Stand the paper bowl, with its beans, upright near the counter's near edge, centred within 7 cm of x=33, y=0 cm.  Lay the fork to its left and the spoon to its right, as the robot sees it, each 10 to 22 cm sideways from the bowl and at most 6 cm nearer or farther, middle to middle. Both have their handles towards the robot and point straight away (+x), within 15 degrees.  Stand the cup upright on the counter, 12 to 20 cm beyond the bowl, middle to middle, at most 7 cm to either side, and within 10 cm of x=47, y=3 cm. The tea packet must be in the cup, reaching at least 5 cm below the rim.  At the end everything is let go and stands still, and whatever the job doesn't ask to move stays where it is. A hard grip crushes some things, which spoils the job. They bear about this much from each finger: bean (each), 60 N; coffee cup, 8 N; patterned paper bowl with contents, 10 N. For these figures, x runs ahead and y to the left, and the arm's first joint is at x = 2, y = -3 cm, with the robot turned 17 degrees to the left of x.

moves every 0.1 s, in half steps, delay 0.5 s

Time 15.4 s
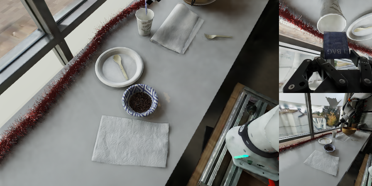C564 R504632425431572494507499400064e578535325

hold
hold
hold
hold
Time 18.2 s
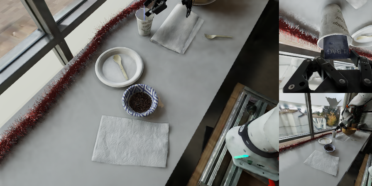C564 R504649425429570492509498400064e575541332

R502510509504504499512
R502506507502504499512
R501504502502502499510
hold
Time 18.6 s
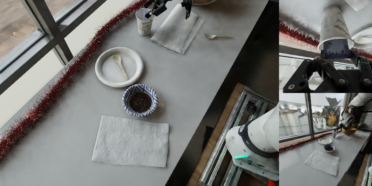C564 R503651425429570492509498400064e575542333

hold
hold
hold
hold
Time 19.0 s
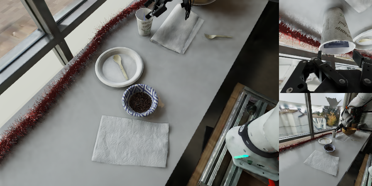C564 R504652427430571494508500400077e574542333

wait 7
R506482500
R513468499
R531446494500498492512
R552428485500494484512
R541448453498492477510
R522472423496494476500
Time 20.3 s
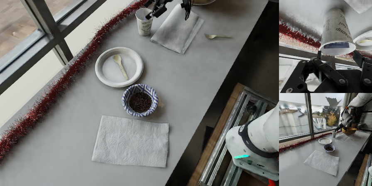C564 R504652427430571495508500400077e575542332

R501498401496494476500
R491520394496494474500
R488528396498496475500
R489528400498496475500
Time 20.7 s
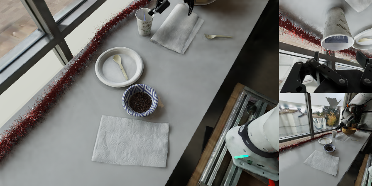C564 R508645427433574496509503400088e576538329

R491526402500496475500
R488524404500496477500
R488522406502498478500
R487520408502498478500
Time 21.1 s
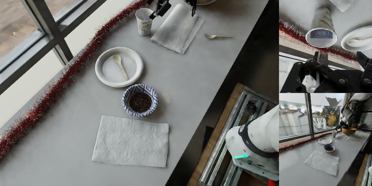C564 R505645413440580493513501401088e578533321

R487520408502498478500
R485520409502498478500
R485520409502498478500
R485520409504496478500
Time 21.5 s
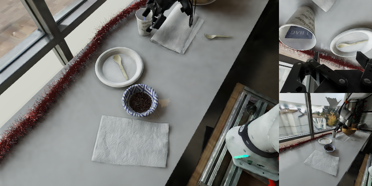C564 R502649399448585492517500401088e578530315

R484520411504496478500
R484520413504498478500
R482520412504498478500
R481518414506498479500
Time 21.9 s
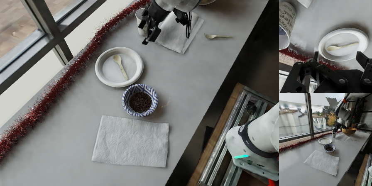C564 R498653385457590491519500402088e578528309

R481520414506498479500
R481520414506498479500
R481520416505498481500
R480520418507500481500
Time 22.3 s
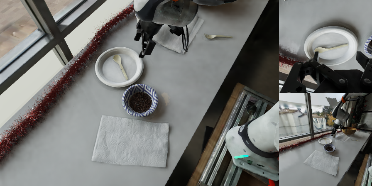C564 R495656373465593491523499403088e577527305

R478520418507500481500
R478520420507500481500
R478520418507498481500
R476522419507498481500
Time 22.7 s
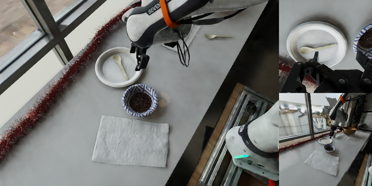C564 R492660358475596492526499403088e576526302

R477524424507498481500
R483520448506500485500
R486522457504502485500
R488522466504502485500
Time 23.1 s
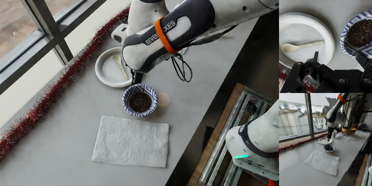C564 R488663343484599494529499404088e574526298

R490522468504502485500
R488520468504502485500
R488516474504502486500
R488514482504502486500
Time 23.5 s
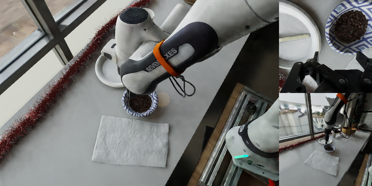C564 R485665332490599497531500405088e573526296

R489512489502502486500
R487510493502502486500
R487510493503502488500
R487512493503504488500
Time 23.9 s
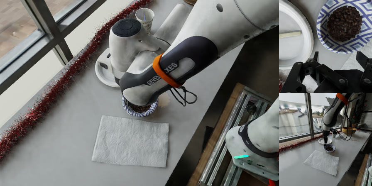C564 R484668325493600498532500405088e571527295

R489512493503504488500
R490510497503504488500
R493508504503504490500
R494506507503504490500
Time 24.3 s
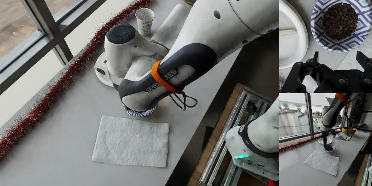C564 R483668323495600498533500406088e570527295

R494506509503504490500
R494506509503502490500
R492506508502502492500
R494506507
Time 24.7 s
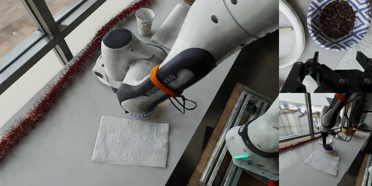C564 R483669321497600499533500406088e569527294

R497504503
hold
hold
R503496503
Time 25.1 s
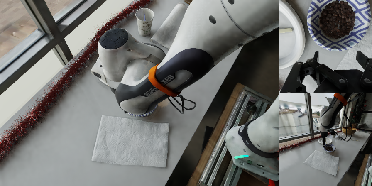C564 R482669321500600499532499405088e568528295

R504496501
R504496501
R502496499
R502496499
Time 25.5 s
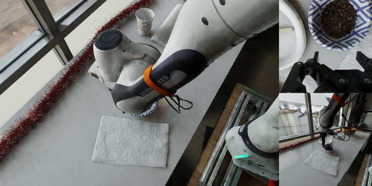C564 R481670321501600500532499405088e566529295

R502496499
R502496499
R498508491499498502500
R492520483499494502500
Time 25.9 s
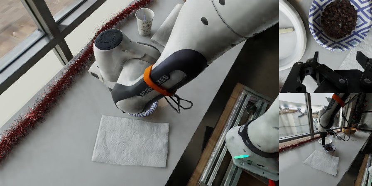C564 R481670322501600500531499405088e566529295

R486540476499492502500
R483560471499492502500
R487568480501492502500
R492570492501494504500
R501552502
R510536509
R525520515
R536512520
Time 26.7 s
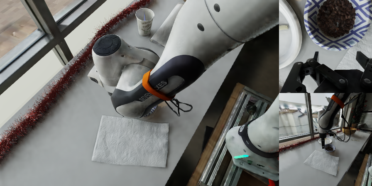C564 R481674318502600500534499406088e563530295

R557508527
R574502532
R586498533
R592494535500498506500
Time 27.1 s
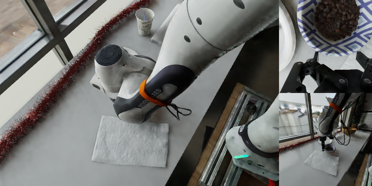C564 R483680318503600500535499406088e560532296

R595494533500498506500
R595494533500498506500
R595494531500498506500
R593494533500498506500
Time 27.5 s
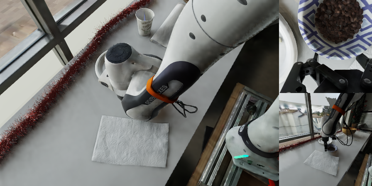C564 R491682322503600500535499406088e563531297

R593494533500498506500
R587494531502498509500
R564494523502498509500
R555494519502498509500
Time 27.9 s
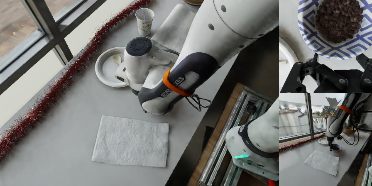C564 R505682327504600499535498406088e569528298

R547494517502498507500
R543494516502498507500
R539496517502498507500
R531496514502498507500
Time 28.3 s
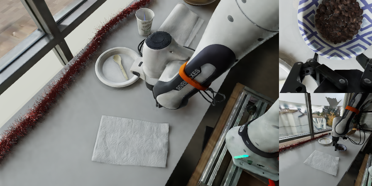C564 R517682332504600499535498406088e575526298

R527496513502498507500
R523496514502498507500
R523496514502498507500
R523498514502498507500
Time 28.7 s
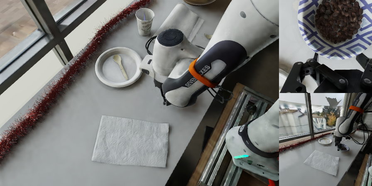C564 R523681334503600499535498406088e579524298

R521498514502498507500
R516498510502498507500
R510498509502498507500
R506498508502498507500
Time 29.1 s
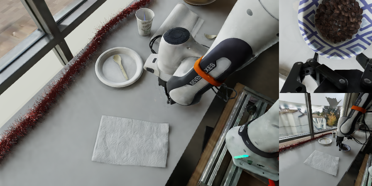C564 R527681335503600499535498406088e581524298

R504498507502500507500
R504498507502500507500
R504498507502500507500
R505498505
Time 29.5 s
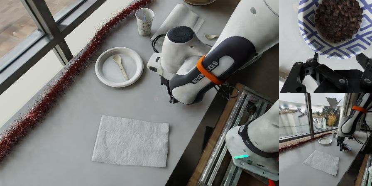C564 R529681335503600499535498406088e582524298

hold
hold
R497498497
R495500497
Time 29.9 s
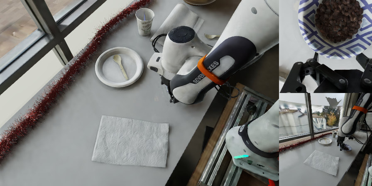C564 R529681336502600499536499407088e582523298

R497500497
hold
hold
hold
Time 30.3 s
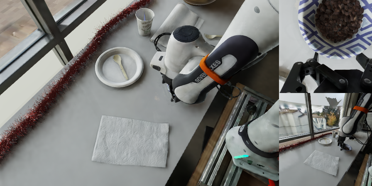C564 R530681337500600500535500407088e583523297

hold
R492488498
R486474496
R483444493
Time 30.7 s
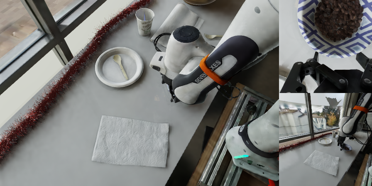C564 R530681336500600500536500407088e583523297

R482418491499504498500
R503408513499510496474
R524408535501514496474
R551436557501514496477
R568464570502512494487
R575486569500510494500
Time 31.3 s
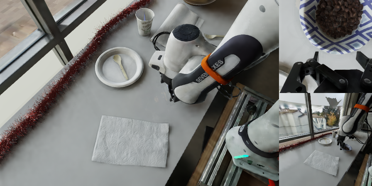C564 R528678336499600500536500407088e586522295

R577500570500508494500
R577504570498506493500
R573506567500504494500
R573506569500504494500
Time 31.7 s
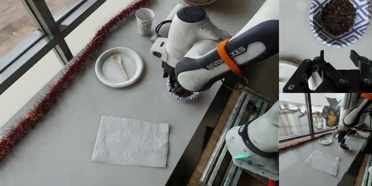C564 R530665342497600500530501404062e597520290

R574506573500504494500
R569506574500504494500
R570508580500504494500
R569510584498504491500
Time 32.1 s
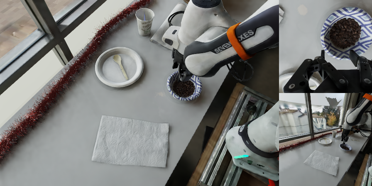C564 R540665352497600500524501403062e600520290

R567512582498504491500
R569514582498506491500
R571514583498506491500
R570514580498506493500
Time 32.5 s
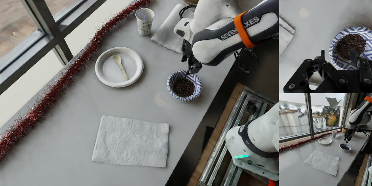C564 R550665361497600500521501402062e601520292

R569512582496506493500
R569512582495506495500
R568512580495506495500
R570514580495508495500
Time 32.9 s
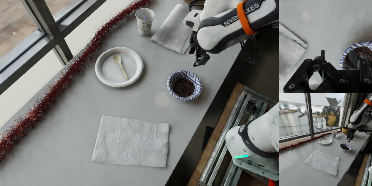C564 R559666371497600501517502401062e600521296

R570514580496508493500
R568514578494506492500
R568514578493506494500
R570514580493506494500
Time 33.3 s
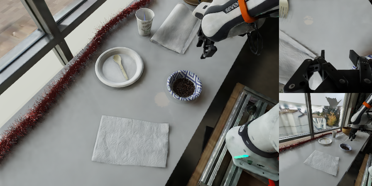C564 R569666382497600502513502401062e598522300

R570514580493506494500
R572514581493508494500
R572514581493508494500
R568514578493506494500
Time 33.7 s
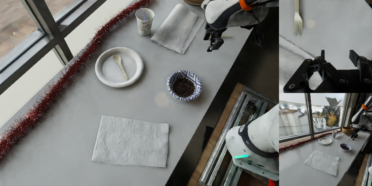C564 R577667391498600502510503400062e595523305

R551512559493504494500
R544512551493504494500
R538512545495502497500
R536510543495502497500
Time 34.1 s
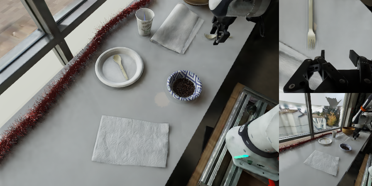C564 R587667403498600502505502400062e592526312

R535508540495502497500
R532508535495502497500
R525508529495502497500
R522508526493502496500
